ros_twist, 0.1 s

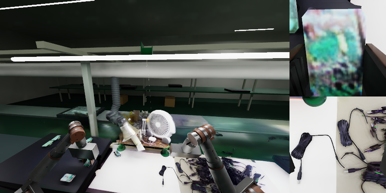R 634 -214 183, 53 -6 -85, -11 -99 0, 72. L 628 359 138, 18 -1 -98, -10 -99 0, 38. Base. Camera 132 2 692, 97 1 -25, 1 -100 0

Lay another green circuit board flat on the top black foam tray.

right_twist: {linear: {x: 0.000, y: 0.000, z: 0.000}, angular: {x: 0.00, y: 0.00, z: 0.00}}
right_gripper: {position: 0.072}
left_twist: {linear: {x: 0.005, y: -0.060, z: -0.059}, angular: {x: -0.07, y: -0.02, z: -0.10}}
left_gripper: {position: 0.000}
cmd_vel: {linear: {x: 0.000, y: 0.000}, angular: {z: 0.00}}
